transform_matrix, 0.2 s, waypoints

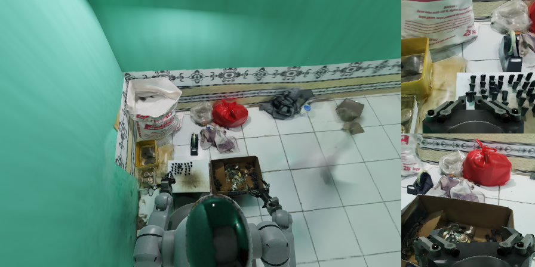R 315 -324 255, 80 24 -55, 29 -96 2, 97. L 420 236 176, 74 0 -67, -1 -100 -1, 11. Camera 46 35 1534, 44 -2 -90, -4 -100 0
right matrix: 0.520 0.293 0.802 0.315 0.174 -0.956 0.237 -0.324 0.836 0.017 -0.548 0.255; gripper: 0.097
left matrix: 0.667 -0.007 0.745 0.420 -0.009 -1.000 -0.002 0.236 0.745 -0.005 -0.667 0.176; gripper: 0.011

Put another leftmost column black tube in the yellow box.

left matrix: 0.660 -0.004 0.751 0.422 -0.008 -1.000 0.001 0.234 0.751 -0.007 -0.660 0.190; gripper: 0.008
